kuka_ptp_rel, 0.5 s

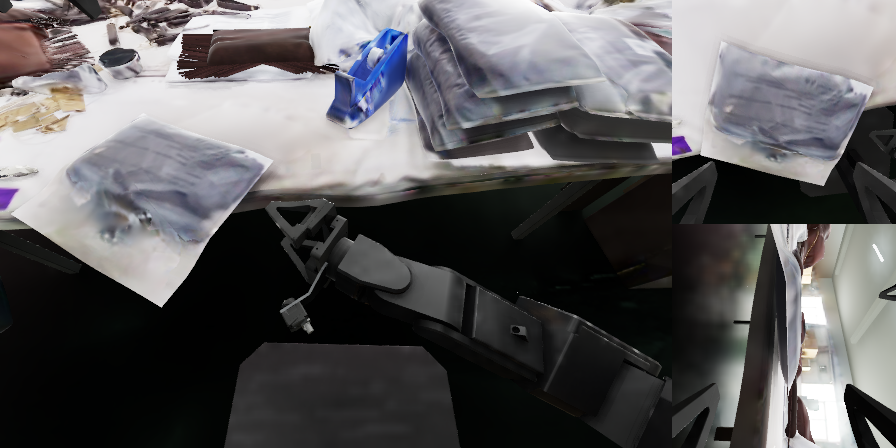R joints -17 20 61 -122 62 24 11, 401 103 19, 50 86 -5, 3 4 100, 90. L joints 130 -59 -115 106 109 35 -87, 527 319 239, 14 -3 -99, -14 -99 1, 99. Torso joints 160. Base. Camera 218 23 337, 52 1 -86, 2 -100 0

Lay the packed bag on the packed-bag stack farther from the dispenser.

R: PTP_REL {A1 -3.60, A2 -7.81, A3 2.71, A4 9.86, A5 1.64, A6 -3.84, A7 -3.93}
R: GRIP(89.6)
L: GRIP(99.3)
